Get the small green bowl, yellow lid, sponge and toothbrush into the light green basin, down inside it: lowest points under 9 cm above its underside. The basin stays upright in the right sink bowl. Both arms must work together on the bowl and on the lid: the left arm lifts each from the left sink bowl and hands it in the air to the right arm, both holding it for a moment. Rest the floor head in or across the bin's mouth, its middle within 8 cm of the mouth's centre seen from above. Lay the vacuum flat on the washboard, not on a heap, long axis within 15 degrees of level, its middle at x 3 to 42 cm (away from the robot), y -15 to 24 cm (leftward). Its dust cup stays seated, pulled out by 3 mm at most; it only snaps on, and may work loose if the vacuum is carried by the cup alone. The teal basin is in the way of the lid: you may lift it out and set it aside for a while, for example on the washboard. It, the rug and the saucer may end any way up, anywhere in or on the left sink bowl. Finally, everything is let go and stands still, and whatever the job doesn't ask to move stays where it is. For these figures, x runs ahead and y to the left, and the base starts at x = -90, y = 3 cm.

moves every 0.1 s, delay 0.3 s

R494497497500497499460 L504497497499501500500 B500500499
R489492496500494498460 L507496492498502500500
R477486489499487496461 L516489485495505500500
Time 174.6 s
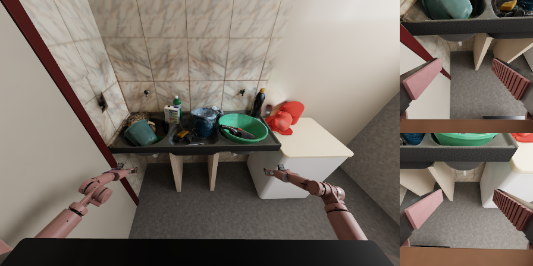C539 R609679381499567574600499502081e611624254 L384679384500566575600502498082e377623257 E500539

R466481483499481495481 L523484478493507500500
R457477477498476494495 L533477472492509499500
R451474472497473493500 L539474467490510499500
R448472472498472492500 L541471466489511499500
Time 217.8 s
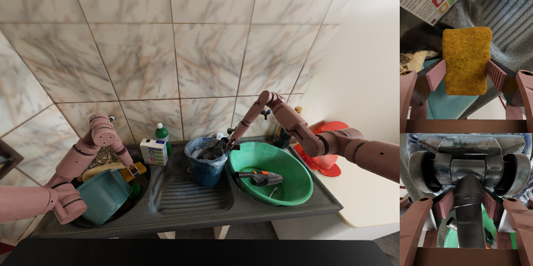C539 R539642383462592499543519588044e591575322 L419650353500599514570510429061e386609308 E500539

R499505499
hold
hold
hold
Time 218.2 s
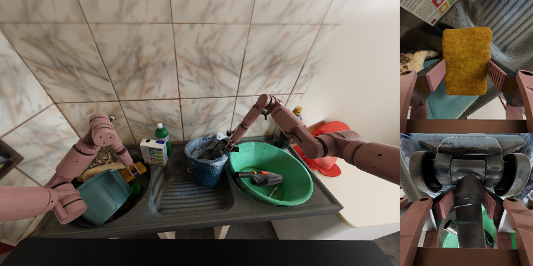C539 R538645383462592500543518588044e591576321 L419650353500599514570510429061e386609308 E500539

hold
R500500500500500499515
R500500500500500499515
R500500500500500500513
hold
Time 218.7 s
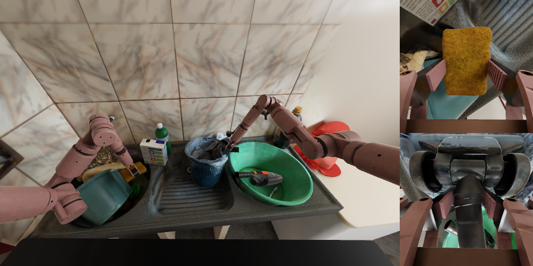C539 R538646383462593499543518588044e590576321 L419650353500599514570510429061e386609308 E500539

R503495500
R505488500
R511475498500505500500
R516465496501511500500
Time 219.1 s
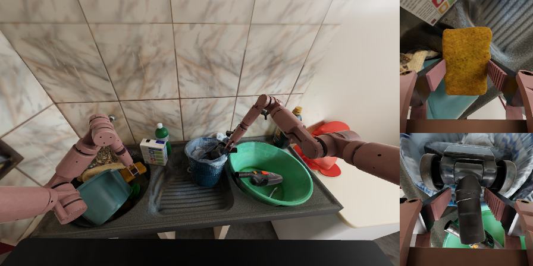C539 R538645383462592499543518589056e591576321 L419650353500599514570510429061e386609308 E500539

R517471491503520498500
R515479486504528497500
R512488484505530498500
R510493483505531498500
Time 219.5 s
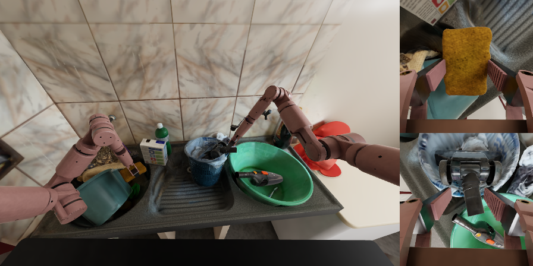C539 R543633381463593505554517582056e595580320 L419650353500599514570510429061e386609308 E500539

R509495481504533498500
R508494481504533498500
R508493481504533498500
R508493481505533498500
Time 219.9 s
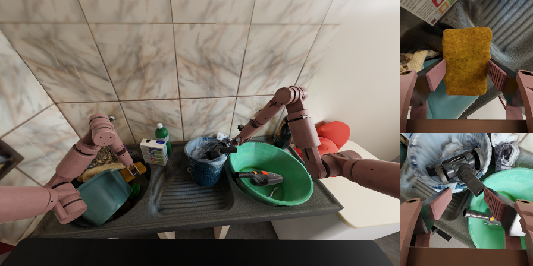C539 R549627373474593526587511548056e597593314 L419650353500599514570510429061e386609308 E500539

R507492481505533498500
R507492480504533498500
R506496483504531498500
R506501485504529498500
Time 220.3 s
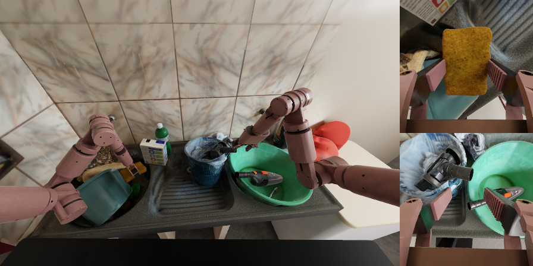C539 R553625364496592540600505498056e589598310 L419650353500599514570510429061e386609308 E500539

R506513488504529498500
R507522492504530498500
R506535494503529498500
R506545498503529498500e475512472
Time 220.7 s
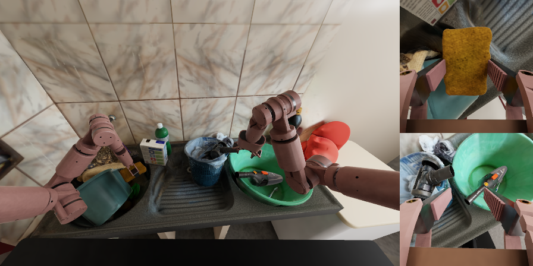C539 R557624357520589541587503451056e578598305 L419650353500599514570510429061e386609308 E500539

R506549500503528498500e475507475
R504553498502528498500
R504543499501522498500
R503533498501517499500
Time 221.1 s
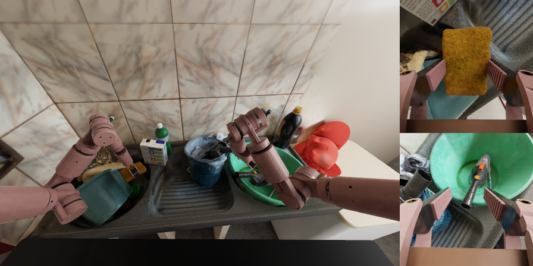C539 R559640355540586533556505418056e569601297 L419650353500599514570510429061e386609308 E500539

R502521500501511499500
R501512500500506499500
R500505501501503500500
hold
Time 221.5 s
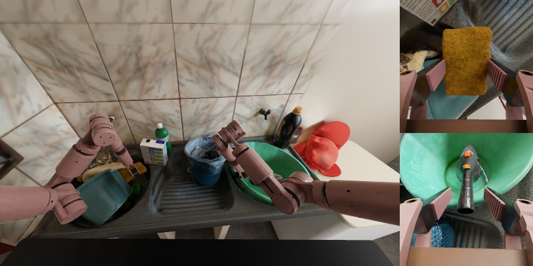C539 R561657355550584520528506404057e562599294 L419650353500599514570510429061e386609308 E500539

hold
hold
hold
R503504502
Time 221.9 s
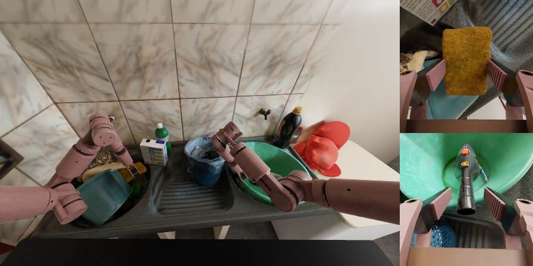C539 R561659355551584519524507403057e561597294 L419650353500599514570510429061e386609308 E500539

R505508503
R510516505500499499500
R515523507
R516524506
R515523506500499499500
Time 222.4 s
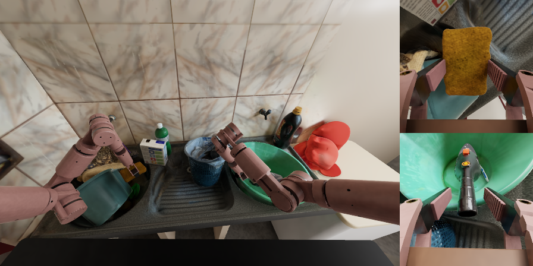C539 R562661356551583520525507403057e561598294 L419650353500599514570510429061e386609308 E500539

R513519505
R511516503
R508512502
R506509501
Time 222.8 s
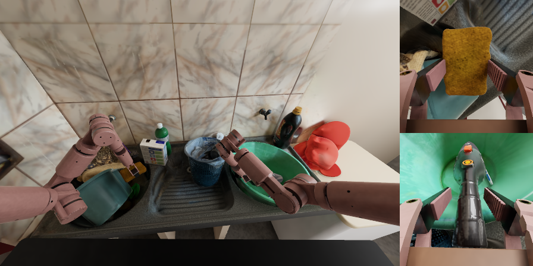C539 R568671359552583521527507404057e565601294 L419650353500599514570510429061e386609308 E500539

R503504501
hold
hold
hold
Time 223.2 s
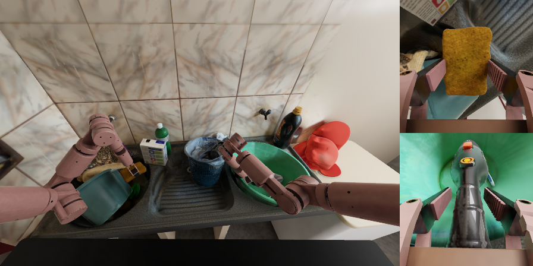C539 R571675360553583521527507404057e567602294 L419650353500599514570510429061e386609308 E500539

R500501500500500500460
R500500500500500500460
R500500500500500500460
R500501500500500500464
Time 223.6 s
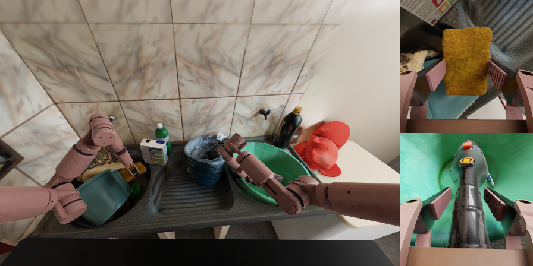C539 R572675360553583521527507404051e567602294 L419650353500599514570510429061e386609308 E500539

R500500500500500500464
R500500500500500500464
hold
hold
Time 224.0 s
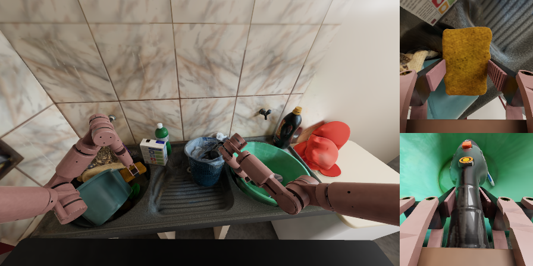C539 R571675360553583520526507404036e567602295 L419650353500599514570510429061e386609308 E500539

hold
hold
hold
hold
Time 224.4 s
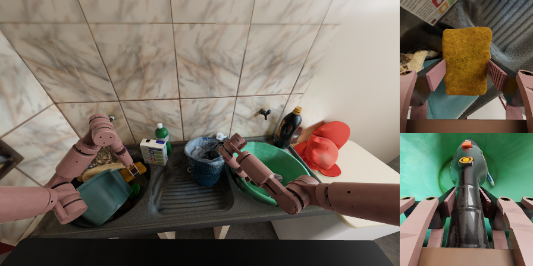C539 R571675360553583520526507404036e567602295 L419650353500599514570510429061e386609308 E500539

hold
hold
R499494500500498498490
R498487499499497496490
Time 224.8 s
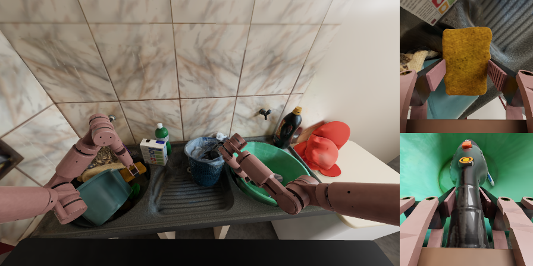C539 R571675360553583520526507404036e567602295 L419650353500599514570510429061e386609308 E500539

R500474492500491491490
R501461487501484487490
R505461479504479488490
R508463474507476489490
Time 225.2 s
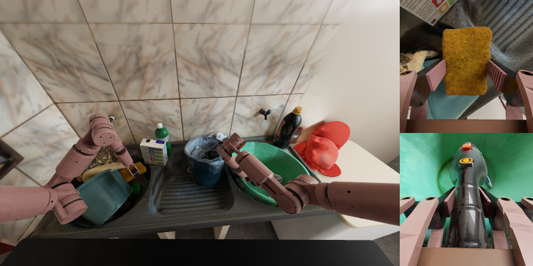C539 R571672358555581521531504405036e568603293 L419650353500599514570510429061e386609308 E500539

R510463468509472490490
R511461463510468490490
R510464464509469492490
R509467467508471495490
